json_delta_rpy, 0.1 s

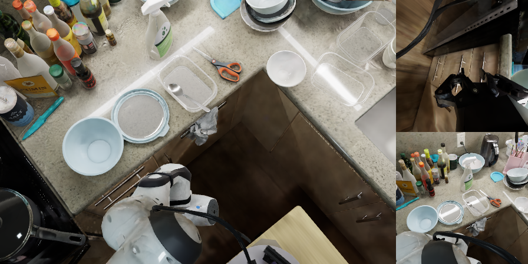R 462 60 -85, 56 51 -65, 66 20 73, 50. Camera 221 -22 1258, 22 -17 -96, -62 -78 0

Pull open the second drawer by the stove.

{"arm": {"position": {"x": 2.7, "y": 0.4, "z": -11.8}, "rotation": {"roll": 0.9, "pitch": -0.2, "yaw": -1.2}, "grip": 0.48}}
